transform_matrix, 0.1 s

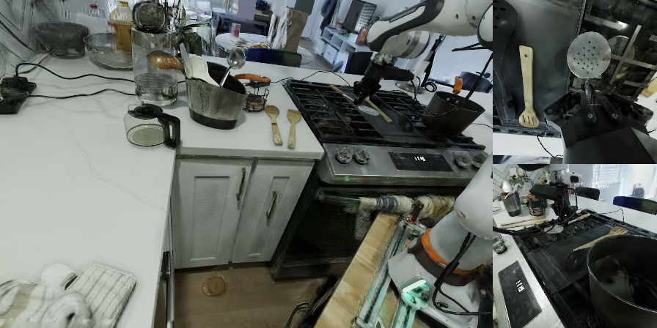R 448 -460 83, 9 -2 -100, 48 88 2, 10. Camera 225 620 447, 43 -65 -63, -74 -65 16
matrix: -0.872 0.481 0.093 0.448 0.481 0.876 -0.024 -0.460 -0.093 0.024 -0.995 0.083; gripper: 0.010

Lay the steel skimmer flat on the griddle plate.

matrix: -0.754 0.652 0.082 0.389 0.649 0.758 -0.062 -0.502 -0.103 0.006 -0.995 0.085; gripper: 0.000
